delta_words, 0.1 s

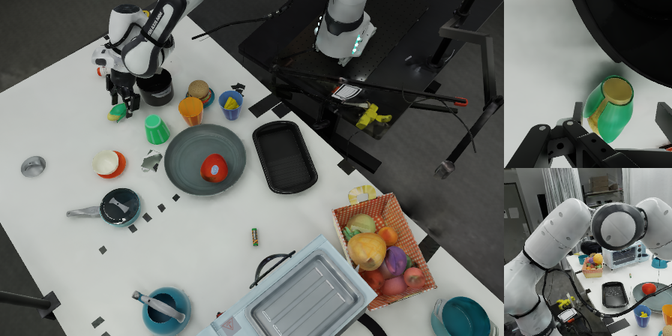R -428 1048 758, -26 91 -31, 73 -2 -68, 72. Camera 1081, 0 89 46, 100 0 0

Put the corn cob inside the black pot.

R left 12 down 6 near 3 cw 1 tipleft 2 open 1
